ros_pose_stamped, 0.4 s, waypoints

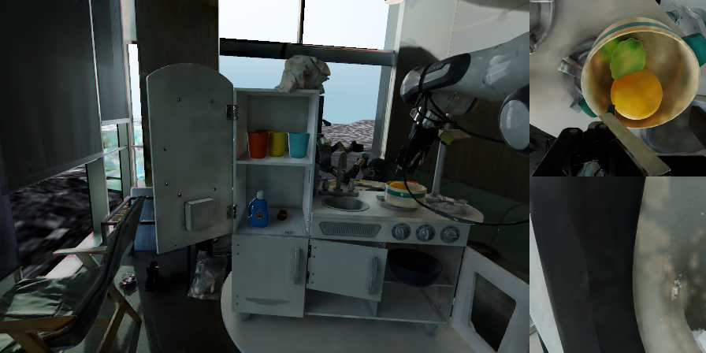R 661 -311 125, 28 6 -96, -20 98 1, 71. Camera 50 510 318, 87 -44 -23, -45 -89 3
pose: {position: {x: 0.6609, y: -0.3113, z: 0.1245}, orientation: {x: -0.097, y: 0.985, z: 0.017, w: 0.144}}
gripper: {position: 0.0712}

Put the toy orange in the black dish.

pose: {position: {x: 0.6801, y: -0.3156, z: 0.0542}, orientation: {x: -0.098, y: 0.985, z: 0.014, w: 0.144}}
gripper: {position: 0.0719}
